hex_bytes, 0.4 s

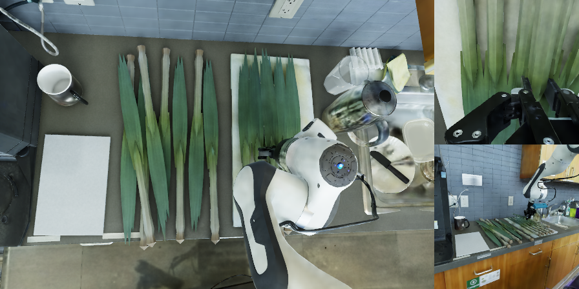R 267 784 131, 2 97 23, -100 3 -5, 23. Camera 998, 14 97 18, 99 -14 0

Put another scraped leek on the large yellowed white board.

7F559881C80F81783DFEC
